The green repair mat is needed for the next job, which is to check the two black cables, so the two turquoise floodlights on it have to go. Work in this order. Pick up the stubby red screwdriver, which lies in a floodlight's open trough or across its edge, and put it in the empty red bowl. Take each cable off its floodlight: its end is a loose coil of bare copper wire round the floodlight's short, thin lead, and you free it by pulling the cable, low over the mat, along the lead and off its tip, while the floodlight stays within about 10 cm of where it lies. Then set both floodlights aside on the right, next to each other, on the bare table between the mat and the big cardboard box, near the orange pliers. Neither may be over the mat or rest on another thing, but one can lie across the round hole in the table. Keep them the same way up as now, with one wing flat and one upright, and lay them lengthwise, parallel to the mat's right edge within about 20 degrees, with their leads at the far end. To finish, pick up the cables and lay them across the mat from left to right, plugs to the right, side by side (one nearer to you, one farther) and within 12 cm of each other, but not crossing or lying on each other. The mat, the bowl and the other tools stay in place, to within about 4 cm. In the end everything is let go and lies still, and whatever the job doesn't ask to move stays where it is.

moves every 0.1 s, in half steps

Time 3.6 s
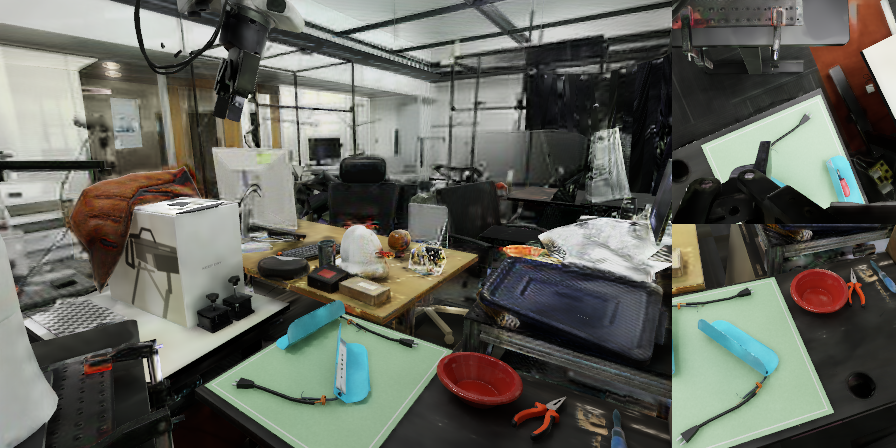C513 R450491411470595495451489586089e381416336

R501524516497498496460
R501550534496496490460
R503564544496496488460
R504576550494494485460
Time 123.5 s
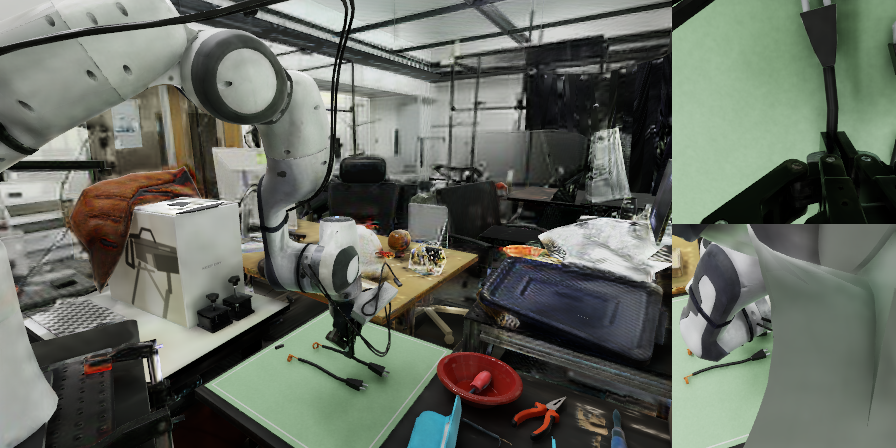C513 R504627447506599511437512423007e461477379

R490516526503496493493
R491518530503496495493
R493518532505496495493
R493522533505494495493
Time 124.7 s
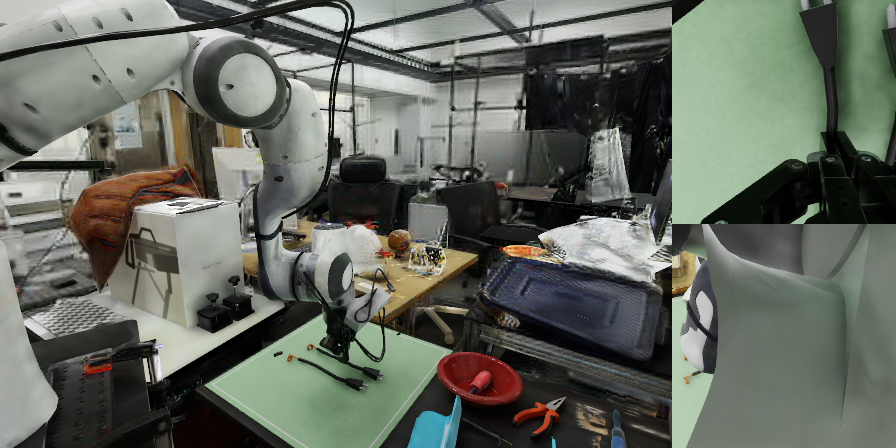C513 R500631447507599511438513423007e460478382

R506510525
R508508515
R507506505
R506502499
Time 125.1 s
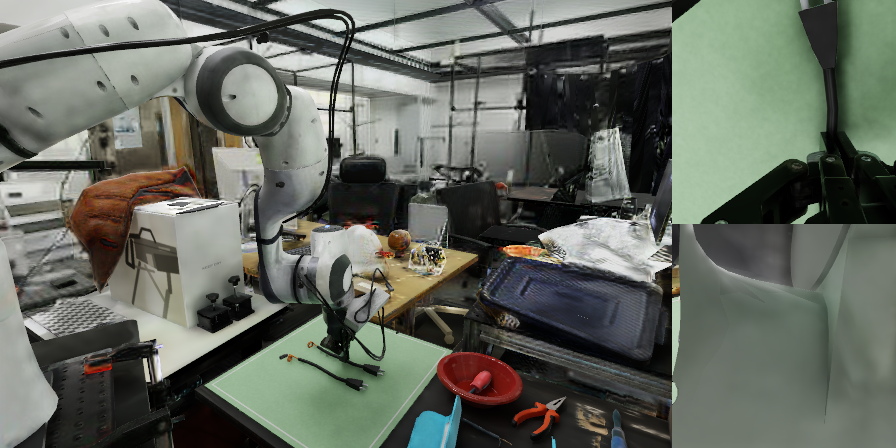C513 R501632450508599513439515422007e460481383

R504498497
R500496498
R498496498
R498496498
R497496496
R497496496
R498496498
R497496496
R497496496
R498496498
R498496498
R498496498
R496496499
R496496499
R496496499
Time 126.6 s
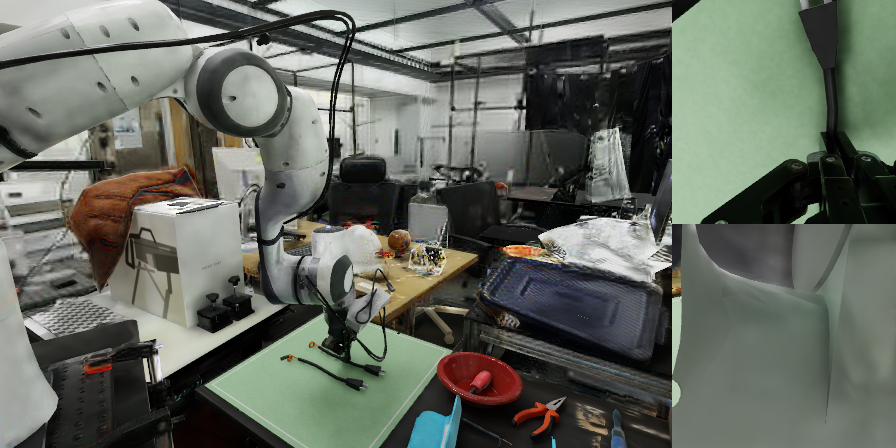C513 R501632450509599513439515423007e460481383

R498496498500500500531
R497498496500500500531
R500498498500500500530
R500500498500500500520
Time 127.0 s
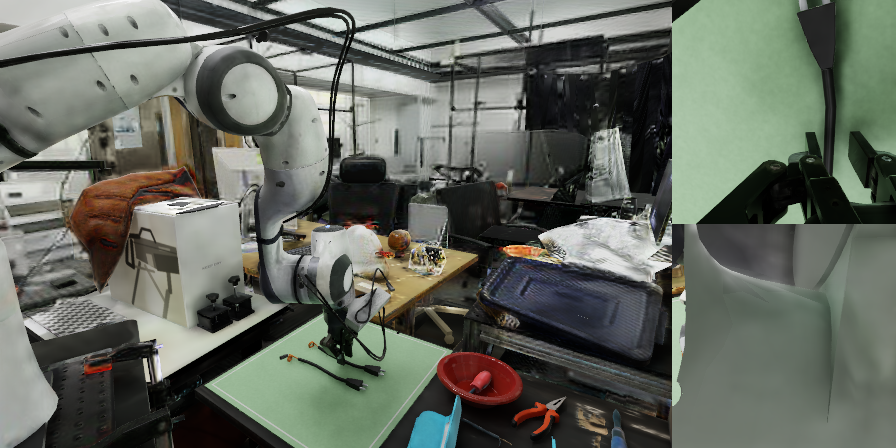C513 R501632450508599513439515422033e460480382

R500472500500500500510
R500442500
R500408500
R499384496
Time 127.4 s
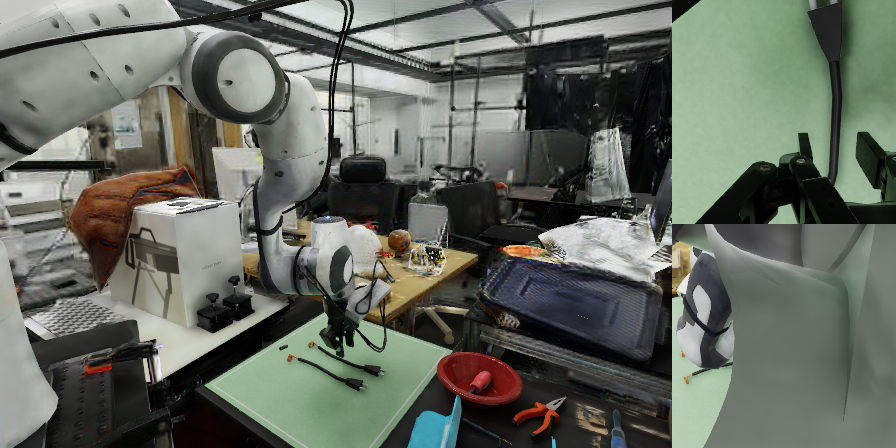C513 R502625452509598515438517423039e459475381

R496374488
R493370483492498501500
R491382481492498503500
R489394482492498503500
